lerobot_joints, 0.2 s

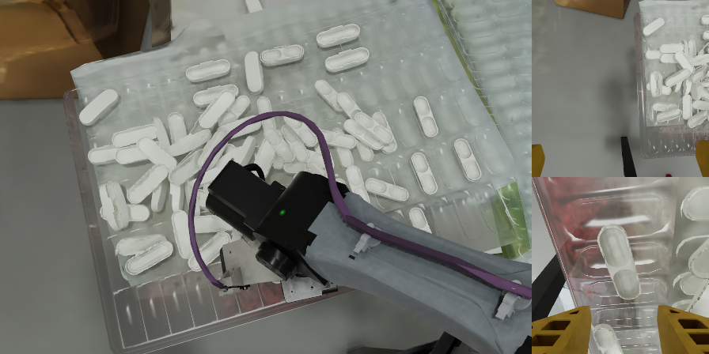R joints 38 87 47 -54 4 -48, 180 -86 115, -1 -9 -100, 100 -8 0, 40. L joints 12 76 97 -84 7 12, 271 246 385, 46 -2 -89, -3 -100 1, 93. Camera 104 -12 783, 29 -8 -96, -27 -96 0
{"right_j1.pos": 37.9, "right_j2.pos": 87.2, "right_j3.pos": 47.4, "right_j4.pos": -53.9, "right_j5.pos": 4.0, "right_j6.pos": -47.6, "right_grip.pos": 43, "left_j1.pos": 11.7, "left_j2.pos": 76.2, "left_j3.pos": 97.0, "left_j4.pos": -84.0, "left_j5.pos": 6.6, "left_j6.pos": 11.5, "left_grip.pos": 100}

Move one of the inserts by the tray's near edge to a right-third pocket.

{"right_j1.pos": 39.1, "right_j2.pos": 89.7, "right_j3.pos": 47.3, "right_j4.pos": -50.4, "right_j5.pos": 1.7, "right_j6.pos": -55.4, "right_grip.pos": 43, "left_j1.pos": 11.7, "left_j2.pos": 76.2, "left_j3.pos": 97.0, "left_j4.pos": -84.0, "left_j5.pos": 6.6, "left_j6.pos": 11.5, "left_grip.pos": 100}
